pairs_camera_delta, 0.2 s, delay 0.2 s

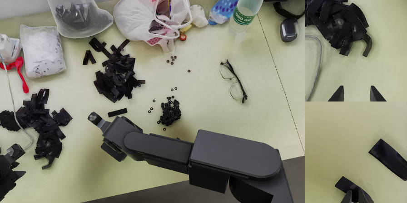R -80 122 911, -1 28 96, 59 -77 23, 7. L -343 175 813, 27 1 96, 66 72 -19, 26. Camera 926, 0 -27 -96

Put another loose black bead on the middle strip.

R: position x=+0 y=-1 z=+0 rotation rx=+0.6 ry=+0.0 rz=+0.0 grip=+14
